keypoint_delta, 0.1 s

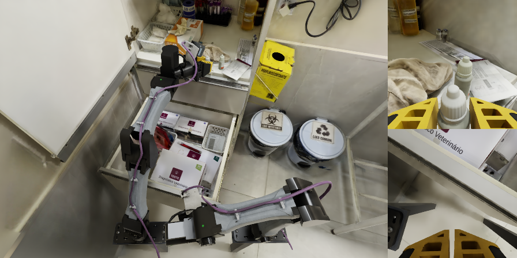R -22 777 176, -19 86 48, 95 5 29, 0. L 47 540 693, 83 11 54, 55 -6 -83, 23. Camera 590, -1 83 56, 100 2 0

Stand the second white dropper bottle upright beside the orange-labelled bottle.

R502563492527488529529486523 L506487499486496525511491485
